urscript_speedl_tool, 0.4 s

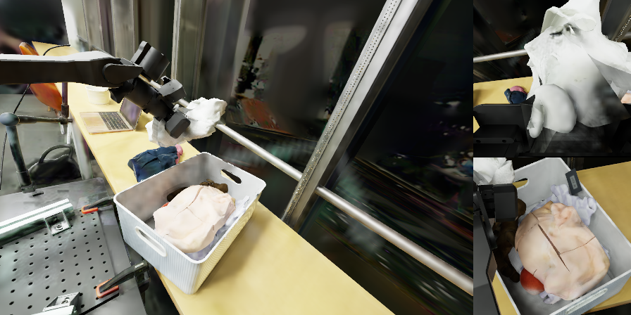R -122 235 569, 54 58 61, 66 15 -73, 40. Camera 545, 11 48 87, 98 -22 0

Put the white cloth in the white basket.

speedl(in_tool([0.047, 0.223, 0.042, -0.47, -0.01, 0.40]), a=5)
rq_move(255)
